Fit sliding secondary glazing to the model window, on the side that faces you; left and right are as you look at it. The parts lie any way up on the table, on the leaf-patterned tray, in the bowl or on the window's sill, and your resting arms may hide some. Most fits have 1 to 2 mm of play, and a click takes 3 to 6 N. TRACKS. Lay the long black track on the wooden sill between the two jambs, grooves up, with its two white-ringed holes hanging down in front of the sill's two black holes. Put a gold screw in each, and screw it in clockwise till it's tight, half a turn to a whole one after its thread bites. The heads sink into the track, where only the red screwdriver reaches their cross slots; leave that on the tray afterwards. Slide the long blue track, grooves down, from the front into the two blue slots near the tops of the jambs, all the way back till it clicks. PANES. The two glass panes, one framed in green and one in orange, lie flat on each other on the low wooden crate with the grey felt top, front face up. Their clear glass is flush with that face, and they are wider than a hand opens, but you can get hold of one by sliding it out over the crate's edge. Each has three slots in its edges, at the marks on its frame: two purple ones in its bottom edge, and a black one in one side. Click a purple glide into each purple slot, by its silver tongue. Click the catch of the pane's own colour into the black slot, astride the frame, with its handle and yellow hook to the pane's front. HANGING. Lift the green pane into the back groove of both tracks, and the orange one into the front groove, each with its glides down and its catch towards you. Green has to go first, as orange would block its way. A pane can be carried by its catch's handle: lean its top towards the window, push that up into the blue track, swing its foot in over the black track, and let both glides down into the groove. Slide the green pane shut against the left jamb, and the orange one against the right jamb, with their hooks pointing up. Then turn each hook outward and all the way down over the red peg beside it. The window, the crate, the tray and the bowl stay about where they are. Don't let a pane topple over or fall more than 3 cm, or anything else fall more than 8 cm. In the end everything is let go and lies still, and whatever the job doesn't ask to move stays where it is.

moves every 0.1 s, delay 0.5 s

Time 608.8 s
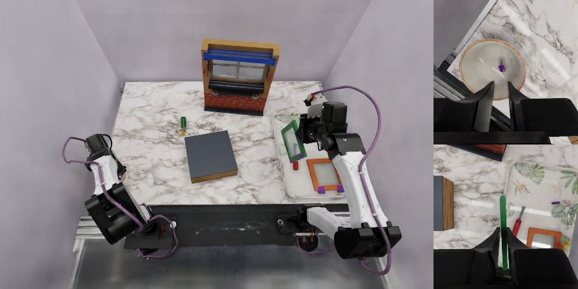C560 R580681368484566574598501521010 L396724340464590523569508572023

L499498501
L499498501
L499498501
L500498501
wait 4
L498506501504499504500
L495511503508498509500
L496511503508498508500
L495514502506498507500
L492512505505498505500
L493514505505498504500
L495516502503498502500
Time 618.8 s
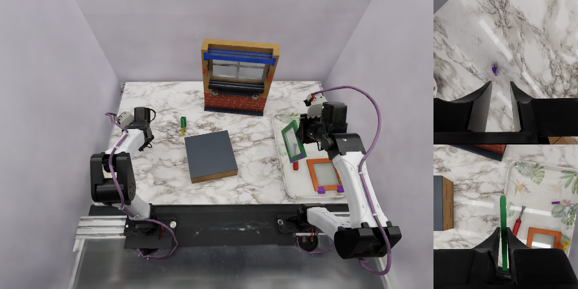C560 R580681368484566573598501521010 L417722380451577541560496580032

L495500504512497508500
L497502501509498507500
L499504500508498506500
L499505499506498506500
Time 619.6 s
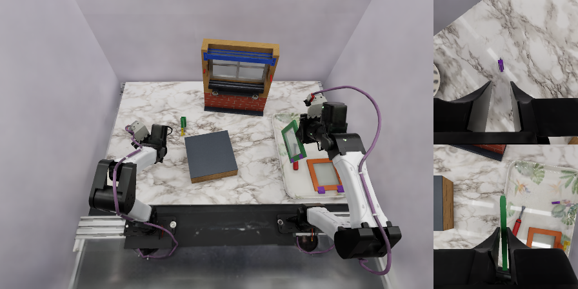C560 R580681368484566573598501521010 L419727374434556550561501579032

L498500500502499502500
L497500499
L497501498
L498502497
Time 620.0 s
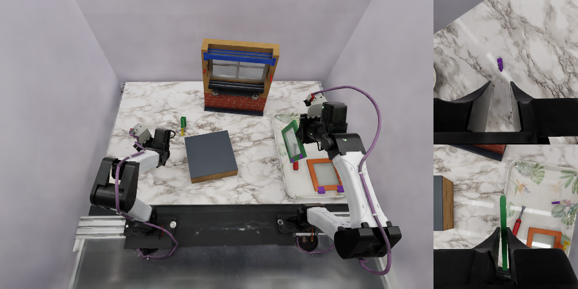C560 R580681368484566573598501521010 L420729374431551552560500580032

L498503497
L498503497
L499501498
hold
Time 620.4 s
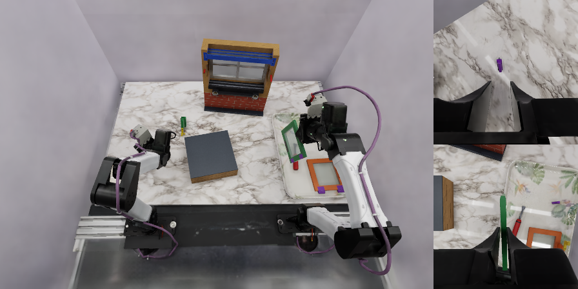C560 R580681368484566573598501521010 L420729374431549553560498580032

hold
hold
L494503504500497501500
L489506508500495501500
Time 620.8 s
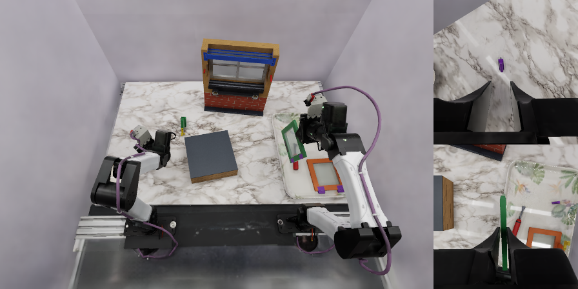C560 R580681368484566573598501521010 L419730374430548553560499580032

L486508511500494502500
L486504514502494501500
L488496518505494500500
L491493518506495500500
L491495516504497500500
L491496515504497500500
L491497514503498499500
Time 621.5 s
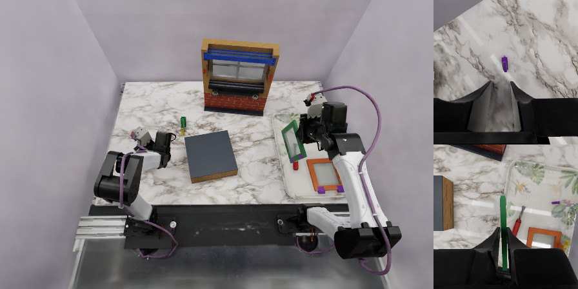C560 R580681368484566573598501521010 L417734373428549548557504582032

L491498513
L494498511
L497498510
L500498509
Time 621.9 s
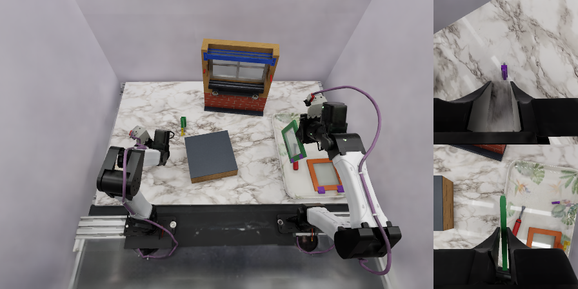C560 R580681368484566573598501521010 L414735376425548546554503584032

L500498509
L500498509
L500498509
L501498508
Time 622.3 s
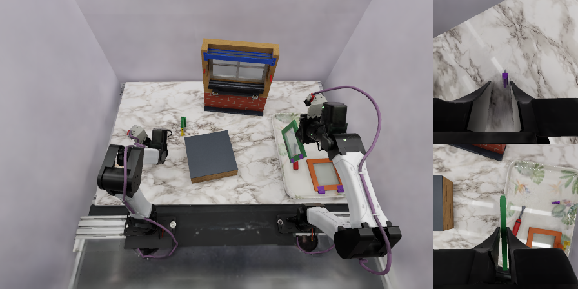C560 R580681368484566573598501521010 L412735377424546545552502585032

L502498505
L502499503
hold
hold
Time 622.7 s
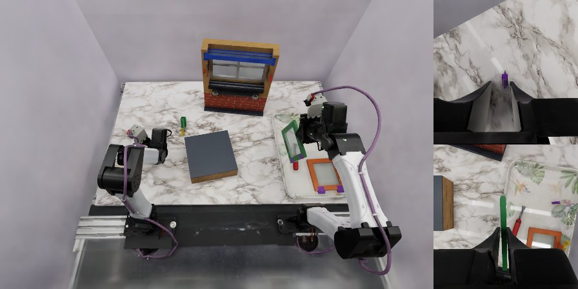C560 R580681368484566573598501521010 L411735378424546545552502585032

hold
L499500499
hold
hold
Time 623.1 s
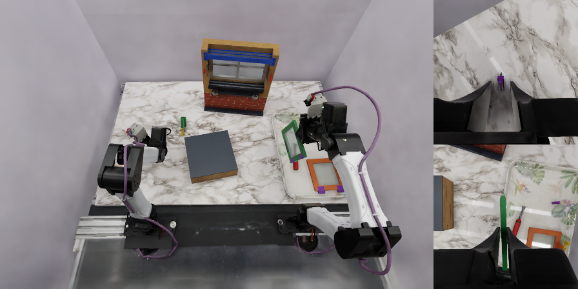C560 R580681368484566573598501521010 L412734379425547546553500585032

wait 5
L500500499500500501468
L500500499500500501468
L500500499500500501481
L500500499501500500492
L500500499501500500492
L500500499501500500492
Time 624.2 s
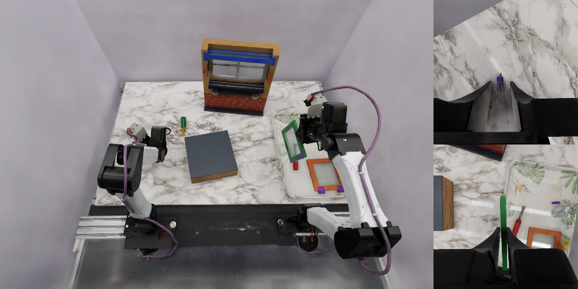C560 R580681368484566573598501521010 L412734379425547547553500585026

hold
L500501498
L500501497
L500501497
hold
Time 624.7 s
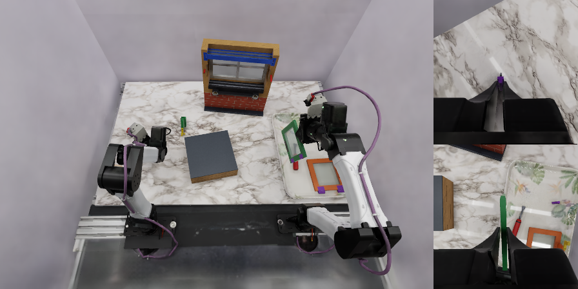C560 R580681368484566573598501521010 L412734380425547547553500585009

hold
R486498502500501507492 L499485498
R472495504500502514492 L499470498
R471495505500503514492 L499468499
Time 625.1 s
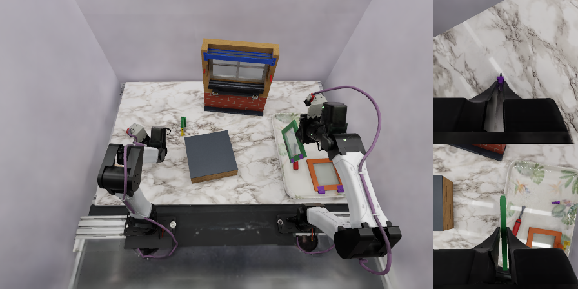C560 R580681368484566573598501521010 L412734379425547547553500585009

R462492508501504519492 L492463501507499501492
R458490511502506522492 L485463503514497501492
R452489513503507526492 L477465498519496502492
R449489514502508528492 L473465496524495503492
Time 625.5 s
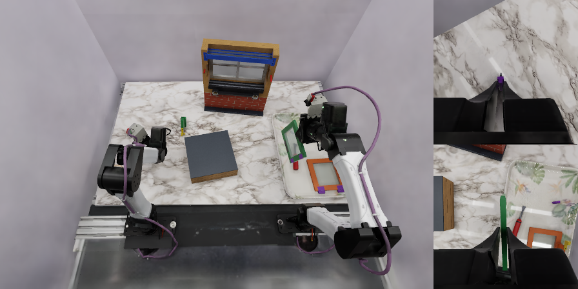C560 R579681367484566573598502520010 L412733379425547547553500585009

R449489515502509529492 L474462494526496506492
R450486517502509530492 L476457494528498508492
R463488515503508523492 L484462499523499507492
R463486516503508523492 L492455501518505510492
